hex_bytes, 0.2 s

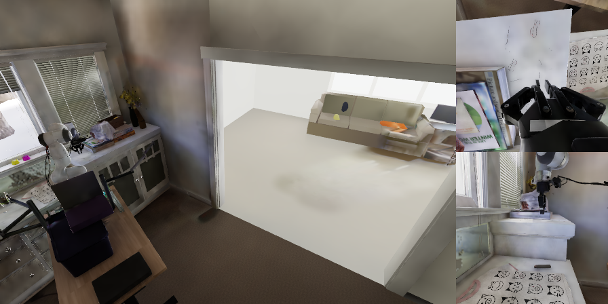R -1587 1209 1955, 0 100 0, -60 0 -80, 20. Camera 1477, 0 52 85, 100 0 0

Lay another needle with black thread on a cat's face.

88180E8937FE8007D0C51
